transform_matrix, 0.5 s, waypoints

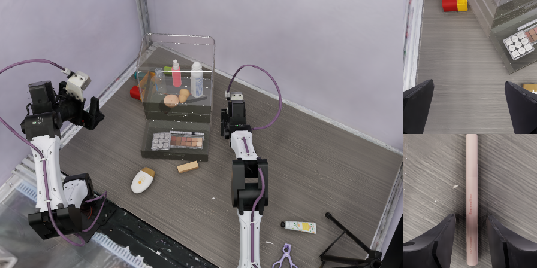R 518 27 19, 61 39 -69, 54 -84 0, 36. L 195 366 274, 86 0 -51, 0 -100 0, 80. Camera -231 -288 1215, 47 28 -84, 51 -86 0
right matrix: 0.581 0.539 0.610 0.518 0.374 -0.842 0.388 0.027 0.723 0.003 -0.691 0.019; gripper: 0.036
left matrix: 0.505 0.001 0.863 0.195 -0.001 -1.000 0.002 0.366 0.863 -0.002 -0.505 0.274; gripper: 0.080

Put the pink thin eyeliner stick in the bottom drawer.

right matrix: 0.571 0.530 0.627 0.530 0.356 -0.848 0.394 0.034 0.740 -0.002 -0.672 0.021
left matrix: 0.506 0.002 0.862 0.195 0.000 -1.000 0.002 0.366 0.862 -0.001 -0.506 0.275
